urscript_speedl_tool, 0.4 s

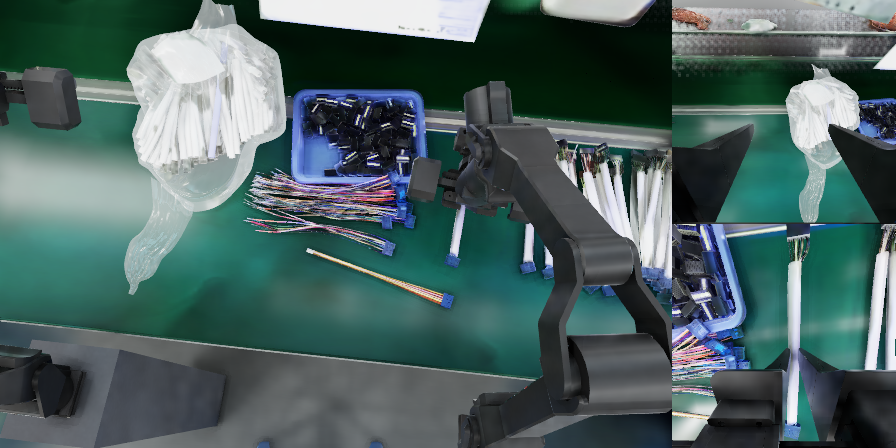R 202 687 303, 4 98 19, 97 0 -23, 7. L -369 467 365, 10 67 74, 99 -1 -12, 86. Camera 738, 0 93 36, 100 0 0

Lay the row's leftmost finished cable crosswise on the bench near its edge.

speedl(in_tool([0.011, 0.000, -0.051, 0.00, 0.00, 0.00]), a=5) # right
rq_move(248) # right
speedl(in_tool([0.000, 0.000, 0.000, 0.00, 0.00, 0.00]), a=5) # left
rq_move(0) # left
